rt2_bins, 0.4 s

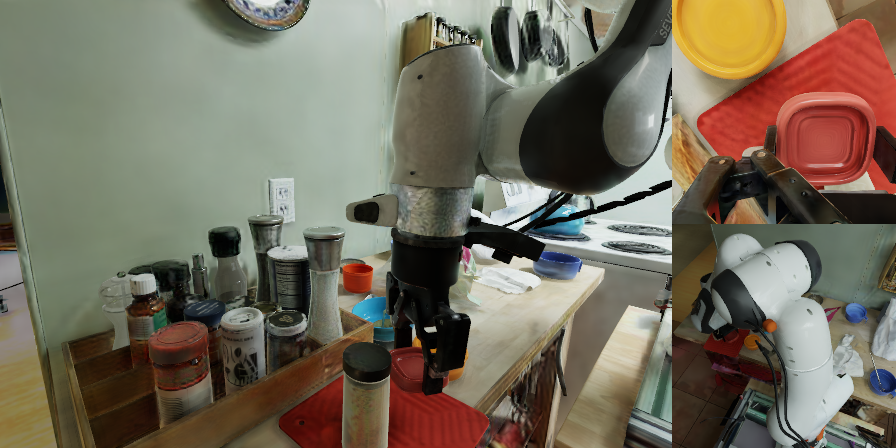R 259 456 60, 1 1 -100, -89 46 0, 69. Camera 63 758 303, 74 -65 -19, -66 -75 1

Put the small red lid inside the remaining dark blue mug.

0 128 128 128 128 128 128 172
